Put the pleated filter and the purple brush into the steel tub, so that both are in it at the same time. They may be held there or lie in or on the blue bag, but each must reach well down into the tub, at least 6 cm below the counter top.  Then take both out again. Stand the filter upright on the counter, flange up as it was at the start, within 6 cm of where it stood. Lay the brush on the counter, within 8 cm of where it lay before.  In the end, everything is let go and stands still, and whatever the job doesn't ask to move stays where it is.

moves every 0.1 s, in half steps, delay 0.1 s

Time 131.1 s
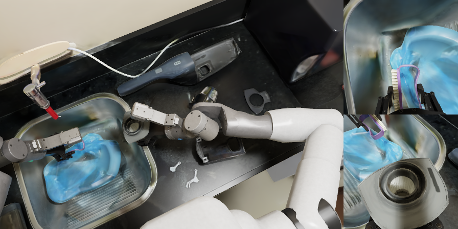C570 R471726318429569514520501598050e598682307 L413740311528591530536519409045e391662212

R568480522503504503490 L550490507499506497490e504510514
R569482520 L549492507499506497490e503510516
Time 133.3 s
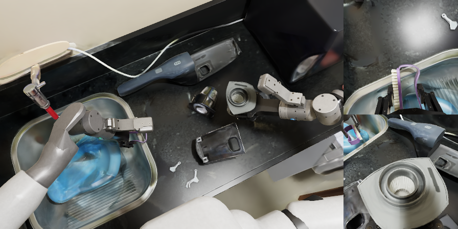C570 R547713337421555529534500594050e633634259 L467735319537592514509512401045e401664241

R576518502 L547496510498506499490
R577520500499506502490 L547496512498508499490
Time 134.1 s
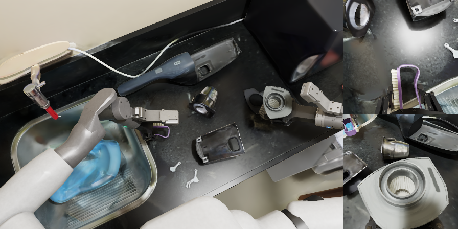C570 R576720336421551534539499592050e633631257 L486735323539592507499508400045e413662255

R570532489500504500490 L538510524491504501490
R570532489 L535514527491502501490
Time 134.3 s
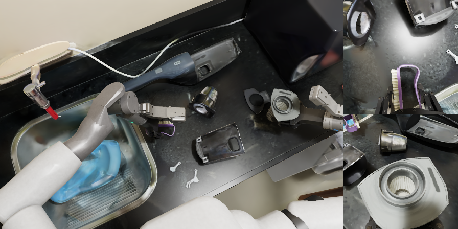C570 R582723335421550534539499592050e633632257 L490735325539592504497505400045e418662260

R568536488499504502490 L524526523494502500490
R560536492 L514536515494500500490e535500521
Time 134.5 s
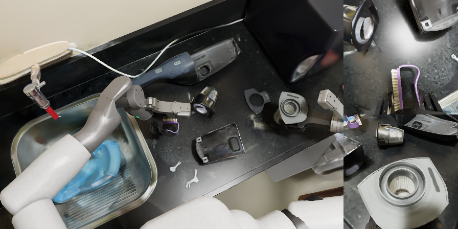C570 R589726334421550535541499591050e633634259 L493737328538592501496503400045e422662263

R539528493 L504530508e521494514
R520528497 L496520505
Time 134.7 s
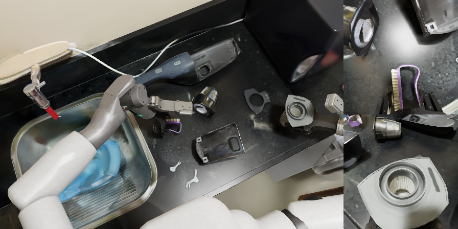C570 R594729333421550536541500591050e633636261 L495740329539592498496500400045e425663265

R513532498 L497516503
R511532500 L497518501
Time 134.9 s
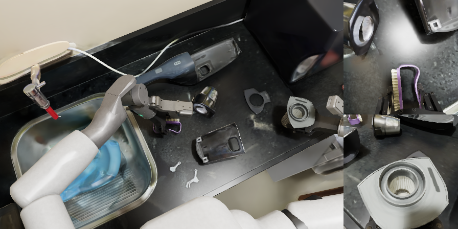C570 R596732332421550536541500591050e634637262 L495742329538592499496500400045e426663265

R509526499 L497516501
R506520500e497508520 L497512501
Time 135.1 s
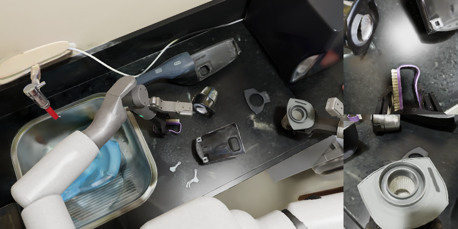C570 R597735332421550536541500591050e634639264 L495743330538592499496500400045e426663265

R504516499e497506520 L499510502
R503518499 L500510500e505492504
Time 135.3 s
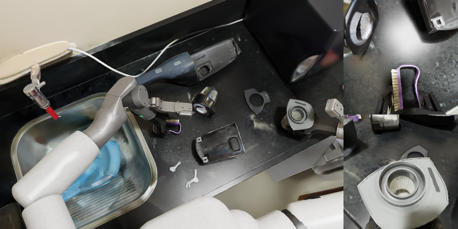C570 R597737333421549536541500591050e633640266 L495744330538592499496500400045e427664265

R501516498 L498510499e505490504
R500516500 L495508502
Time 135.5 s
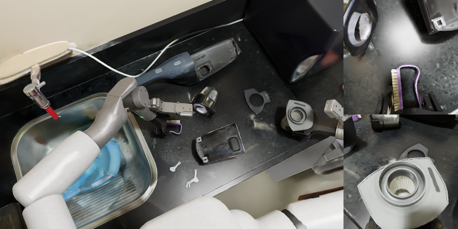C570 R597738333421549536541500591050e633641267 L495745329539592498496500400045e427663266

R503516499 L497506501
R503512499 L499504502
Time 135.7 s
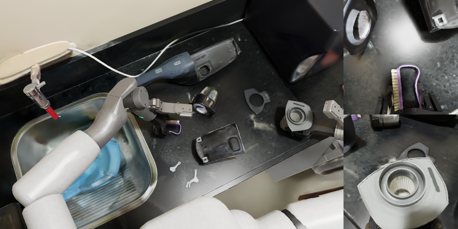C570 R597740333421549536541500591050e633642268 L495746330538592498496500400045e427663266

R503506499
hold
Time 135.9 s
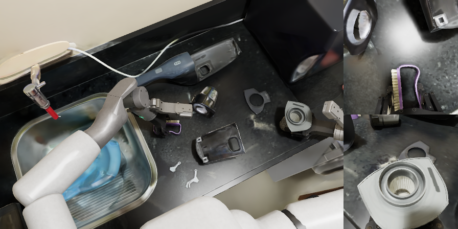C570 R597740333421549536541500591050e633642269 L495746330538592499496500400045e427663266

hold
hold
R501502498500502500523 L498502499500500500528
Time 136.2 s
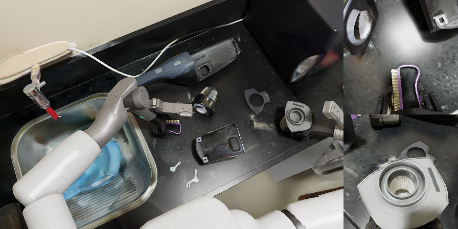C570 R598740333421549536541500591050e633642269 L495746330538592499496500400045e427663266

R501502498500502500523 L498502499500500500528
R499500497499500502520 L498502499500500500525
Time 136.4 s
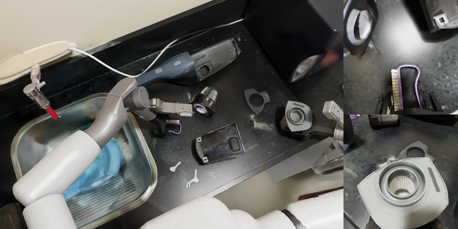C570 R598741333421549537542499591059e633642269 L495746330538592499496500400055e427663266

R498498499499500502505 L500498500500500500508
hold
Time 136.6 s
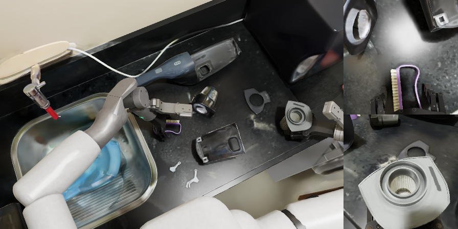C570 R598741332421549536542500591071e633642269 L495746330538592499496500400071e427663266

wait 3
R518488492 L497488501
R538478484 L496476501
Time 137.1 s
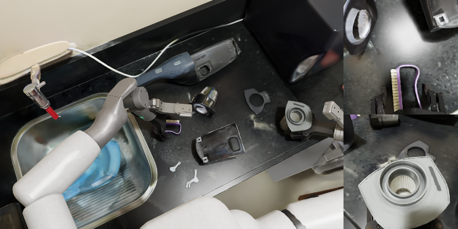C570 R598740332421549536542500591071e633642268 L494746330538592498496500400071e427663266

R554470479 L496460501
R557468478 L496450501
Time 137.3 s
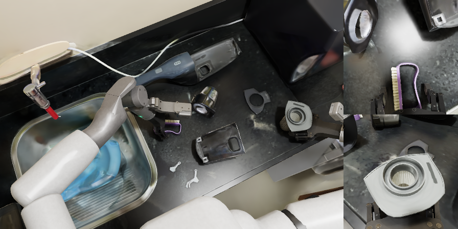C570 R602738330420549536542501591071e633641267 L494744330538592498496500400071e427661266

R556466480 L493444502
R554466479 L490440503
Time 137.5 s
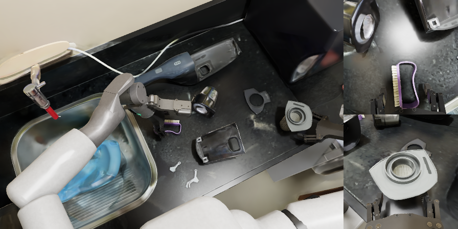C570 R607735327420549536542501591071e633639266 L493739330538592498496500400071e426659265

R544450484 L493446502
R536436489 L495452502
